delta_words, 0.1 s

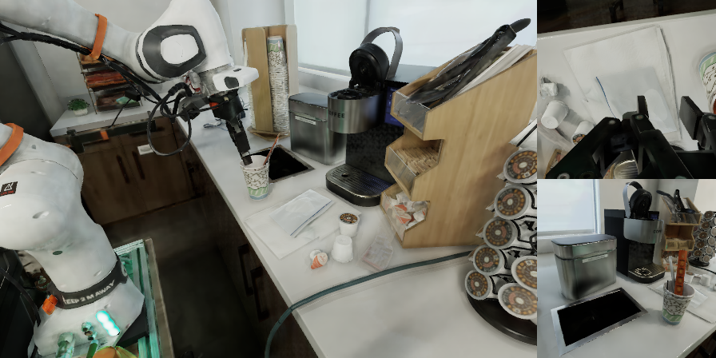R -83 289 625, 20 98 -2, -27 7 96, 37. Camera 487, -5 49 87, 100 9 0

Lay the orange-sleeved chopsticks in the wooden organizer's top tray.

R right 8 up 5 away 21 cw 10 tipright 13 open 1
